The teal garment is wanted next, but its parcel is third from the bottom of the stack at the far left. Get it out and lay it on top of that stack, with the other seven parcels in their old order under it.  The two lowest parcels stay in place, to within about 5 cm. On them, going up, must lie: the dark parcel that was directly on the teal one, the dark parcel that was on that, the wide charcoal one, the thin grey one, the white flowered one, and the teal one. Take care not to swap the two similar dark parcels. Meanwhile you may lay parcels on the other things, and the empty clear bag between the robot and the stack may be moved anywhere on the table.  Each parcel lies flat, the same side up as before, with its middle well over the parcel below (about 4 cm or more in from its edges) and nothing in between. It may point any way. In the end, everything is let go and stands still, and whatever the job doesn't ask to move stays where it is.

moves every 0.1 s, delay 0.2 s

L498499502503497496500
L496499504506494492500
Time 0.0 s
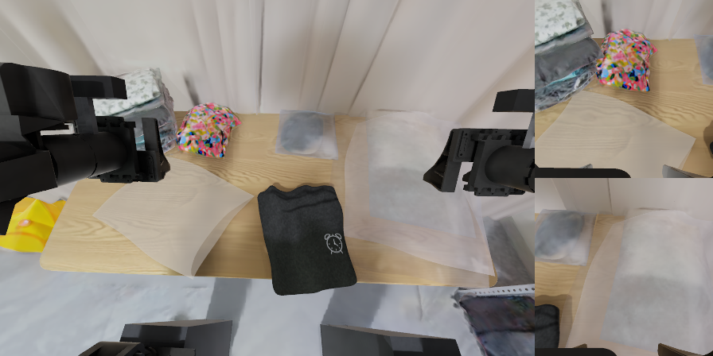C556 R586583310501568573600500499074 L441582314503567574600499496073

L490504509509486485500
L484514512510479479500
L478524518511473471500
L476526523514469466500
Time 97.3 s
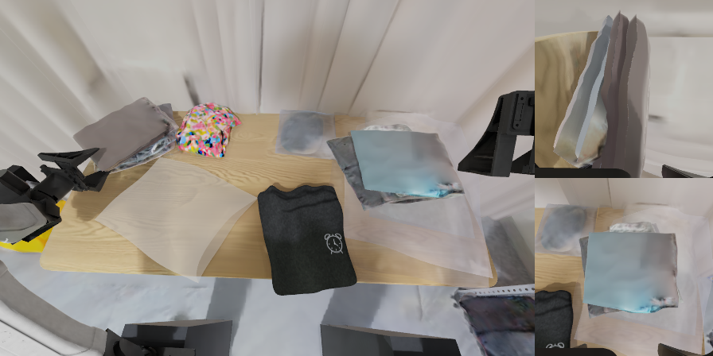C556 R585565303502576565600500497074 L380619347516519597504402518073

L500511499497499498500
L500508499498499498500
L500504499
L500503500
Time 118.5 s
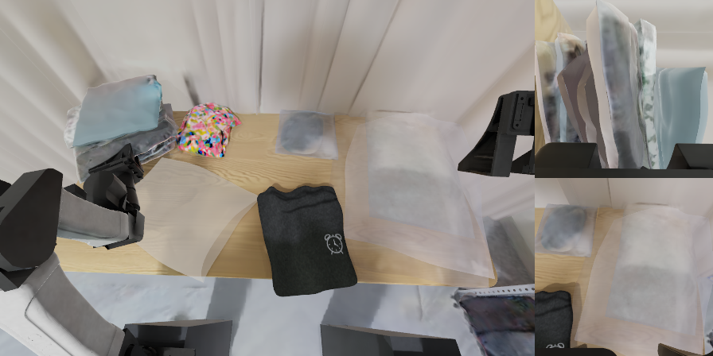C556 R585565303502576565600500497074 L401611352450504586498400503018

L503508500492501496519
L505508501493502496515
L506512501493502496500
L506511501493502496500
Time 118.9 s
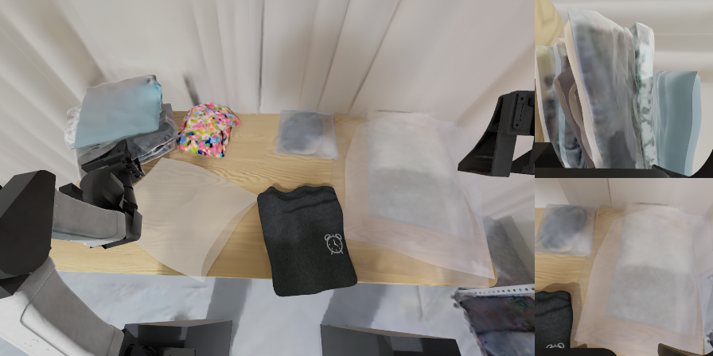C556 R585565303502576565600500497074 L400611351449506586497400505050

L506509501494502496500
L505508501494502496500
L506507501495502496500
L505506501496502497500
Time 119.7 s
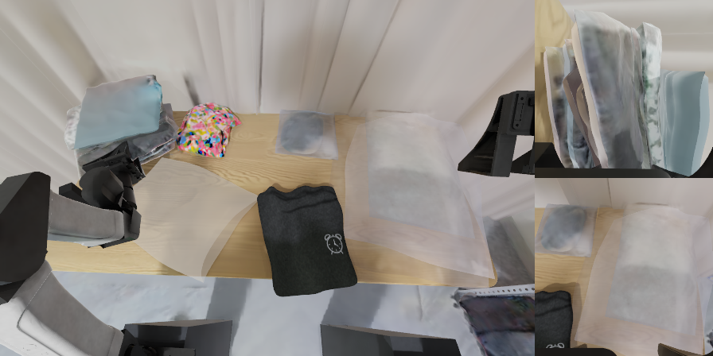C556 R585565303502576565600500497074 L400613351449511585496401511050

L502499502
L501497502
L501497502
L501497502
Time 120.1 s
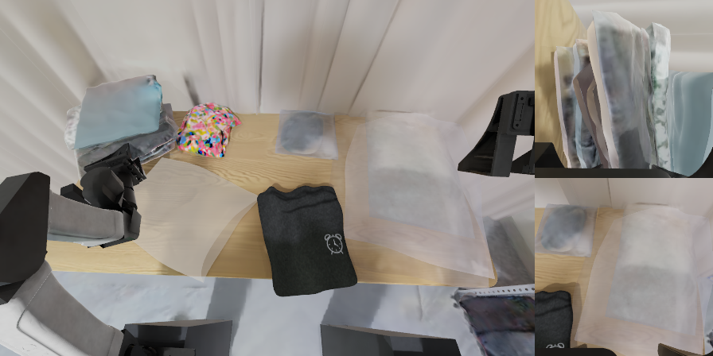C556 R585565303502576565600500497074 L400614351449514585494401512050

L501497502
L501497502
L501498502
L501498502
L501498501
L501499501
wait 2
L509498492501501500500
L516498484502502501500
L520497473
L519496466
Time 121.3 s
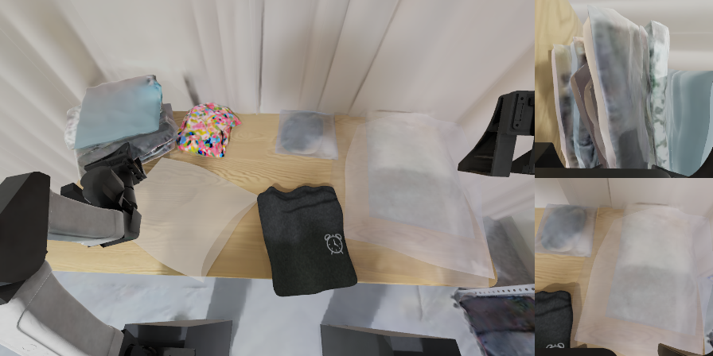C556 R585565303502576565600500497074 L402614350450513586494401512050

L516491463503498501500
L515487462504498501500
L517489457500497500518
L516493452497496500518
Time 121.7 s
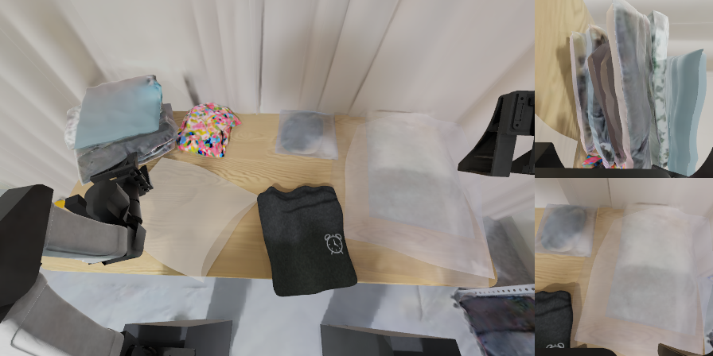C556 R585565303502576565600500497074 L411613340454514588495401513050

L507488462499494500516
L498490475499493500500
L491502486497493499500
L491513489494493499500
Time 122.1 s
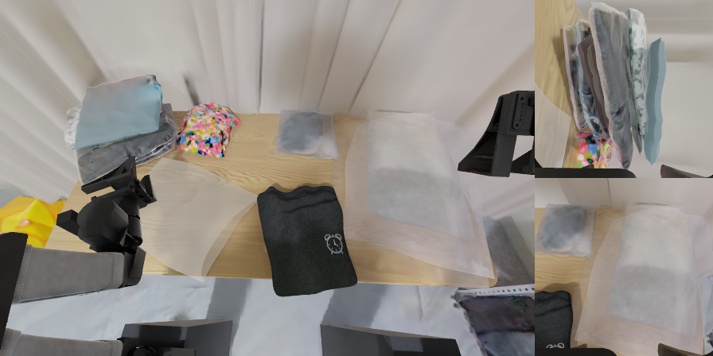C556 R585565303502576565600500497074 L417605331455509589496400508071

L492520490493494498500
L493521490493495498500
L493519491493495499500
L493518491493495499500
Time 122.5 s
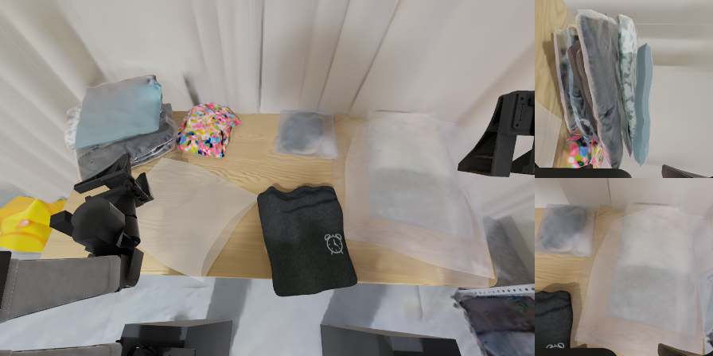C556 R585565303502576565600500497074 L416602330453507588496400506073

L494516492494496499500
L496510494497497499500
L498503497
hold
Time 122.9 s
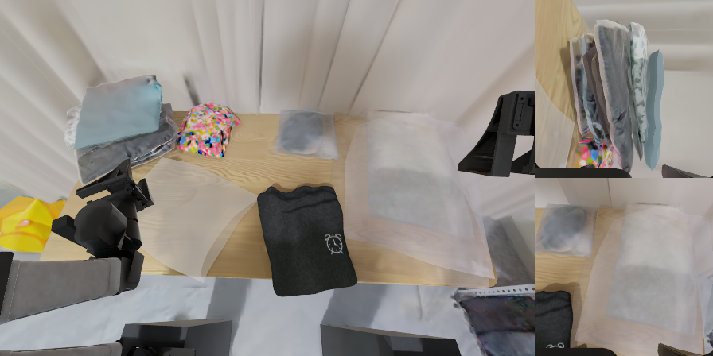C556 R585565303502576565600500497074 L415607328451513586494401512073

L500498501
hold
hold
L501498501
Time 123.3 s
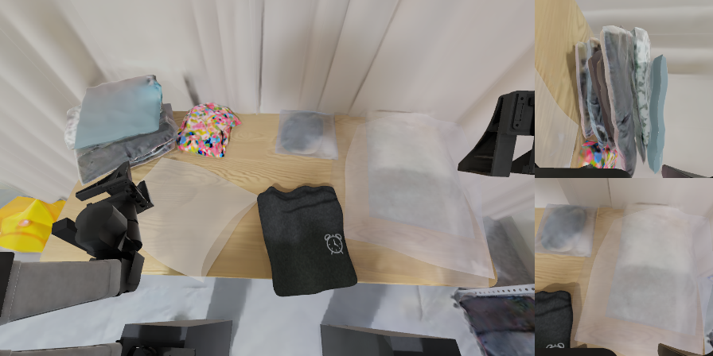C556 R585565303502576565600500497074 L414607328449513585494401512073

L501498501
hold
hold
hold
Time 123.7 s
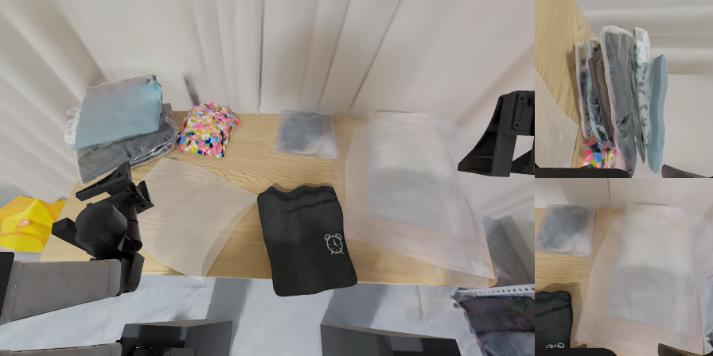C556 R585565303502576565600500497074 L414607328449513585494401512073

hold
hold
hold
hold
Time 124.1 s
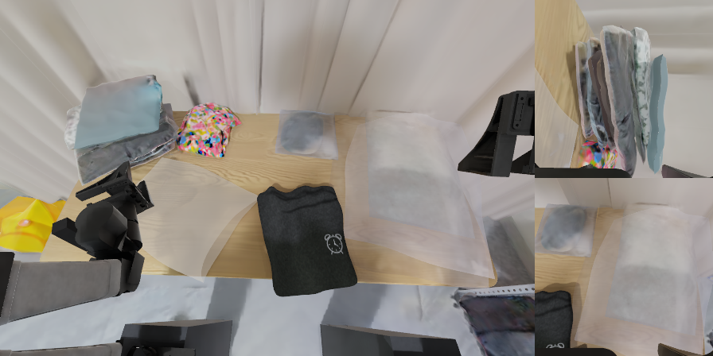C556 R585565303502576565600500497074 L414607328449513585494401512073

hold
hold
hold
hold
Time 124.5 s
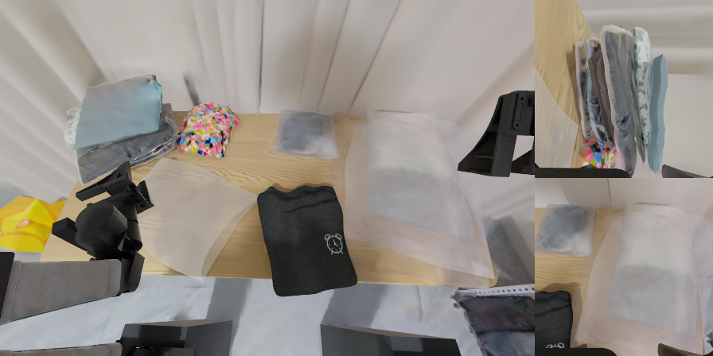C556 R585565303502576565600500497074 L414607328449513585494401512073

done
